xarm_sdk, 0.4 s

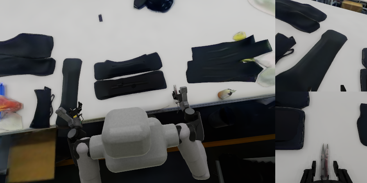R 297 -367 31, 77 0 -64, 1 -100 0, 40. L 285 406 102, 81 23 -54, 38 -91 18, 69. Camera 29 -23 1182, 27 -3 -96, -14 -99 -1
right.set_servo_cartesian([297.2, -367.0, 31.5, -179.9, -50.0, 0.3])
right.set_gripper_position(477)
left.set_servo_cartesian([284.5, 405.7, 102.2, 162.0, -55.1, 37.7])
left.set_gripper_position(838)

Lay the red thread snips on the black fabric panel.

right.set_servo_cartesian([301.7, -367.2, 14.2, -180.1, -49.9, -0.3])
right.set_gripper_position(0)
left.set_gripper_position(850)
